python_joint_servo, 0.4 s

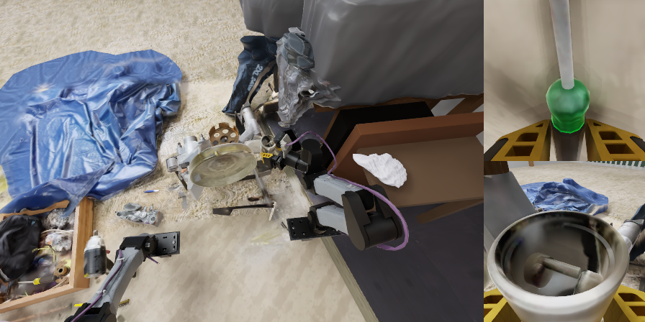R joints 10 65 12 36 -37 -10, 279 -159 339, 64 73 -23, 75 -66 0, 54. L joints 176 140 55 -2 -15 64, -320 288 17, -7 -25 -96, 92 37 -16, 23. Camera -173 -31 1107, 47 -3 -88, -11 -99 -2
right.servo_j([0.177, 1.134, 0.213, 0.630, -0.653, -0.181])
right.gripper.move(0.054)
left.servo_j([3.078, 2.441, 0.967, -0.041, -0.263, 1.115])
left.gripper.move(0.023)

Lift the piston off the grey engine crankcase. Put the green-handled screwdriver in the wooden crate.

right.servo_j([0.181, 1.135, 0.213, 0.632, -0.641, -0.175])
right.gripper.move(0.014)
left.servo_j([3.075, 2.436, 0.970, -0.049, -0.263, 1.112])
left.gripper.move(0.000)
